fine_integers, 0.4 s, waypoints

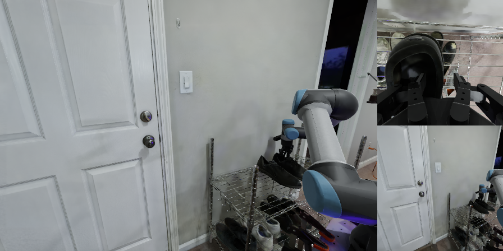R 526 -602 -51, -2 -10 -100, -17 -98 10, 47. Camera 45 625 524, 80 -54 -26, -57 -82 -3
52586,-60223,-5055,30310,-2687,-213,4661

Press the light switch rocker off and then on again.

51410,-55657,7690,30280,-2698,62,3181
